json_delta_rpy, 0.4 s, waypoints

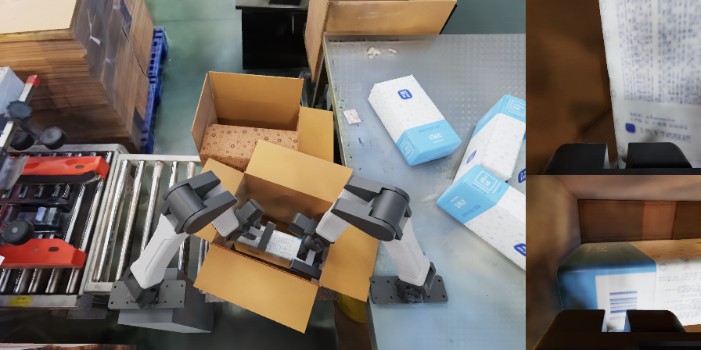R 191 -128 165, 3 9 -100, 38 92 9, 0. L 277 117 167, 41 -22 -89, -79 40 -46, 0. Camera -122 46 1212, 48 -1 -88, -2 -100 0

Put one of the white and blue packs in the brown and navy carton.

{"right": {"position": {"x": 6.4, "y": 20.2, "z": 0.7}, "rotation": {"roll": 3.5, "pitch": -1.6, "yaw": 0.5}}, "left": {"position": {"x": -12.2, "y": 13.6, "z": -9.8}, "rotation": {"roll": 2.8, "pitch": 3.5, "yaw": -0.1}}}
